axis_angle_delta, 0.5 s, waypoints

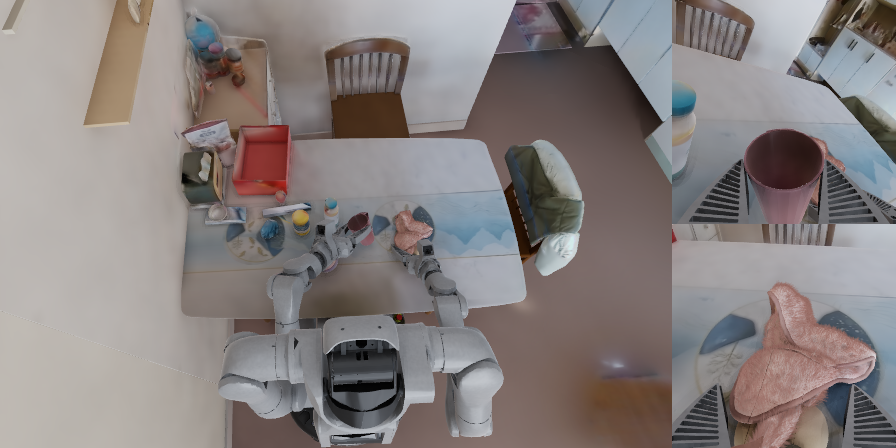R 463 -247 22, 76 10 -64, 12 -99 -1, 119. L 473 -48 161, 66 -57 -48, -37 -81 45, 74. Camera -122 44 1322, 47 -1 -88, -4 -100 -1

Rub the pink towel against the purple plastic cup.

right position: 0.1 0.1 -0.2; rotation: -0.98 0.10 -0.19 0.2; gripper: 5.8
left position: 0.0 0.0 0.0; rotation: 0.92 -0.24 0.30 0.1; gripper: 3.3
